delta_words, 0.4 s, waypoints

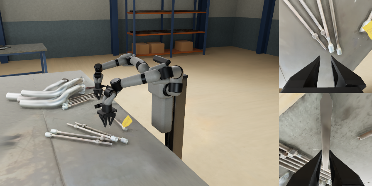R -341 746 1927, 0 100 0, -4 0 -100, 20. L -186 665 1286, 0 100 1, 77 0 64, 31. Base. Camera 795, 0 34 94, 100 0 0

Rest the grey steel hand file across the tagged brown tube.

R right 1 up 4 near 12 cw 13 close 20 L right 0 open 1 B500500500
